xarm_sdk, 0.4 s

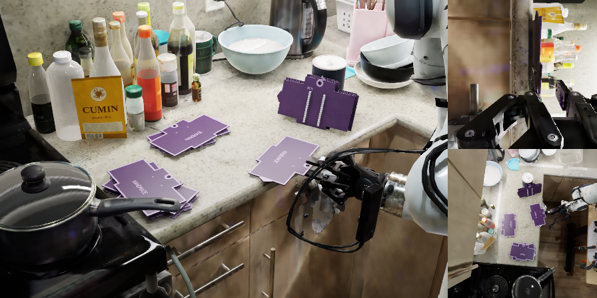R 508 -205 11, 93 37 2, -2 0 100, 30. Camera -243 638 764, 66 -52 -54, -62 -78 0
arm.set_servo_cartesian([507.9, -204.8, 11.1, 89.0, 0.5, 111.7])
arm.set_gripper_position(290)

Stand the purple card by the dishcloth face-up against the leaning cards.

arm.set_servo_cartesian([518.9, -207.3, 6.7, 90.1, -0.3, 110.4])
arm.set_gripper_position(284)
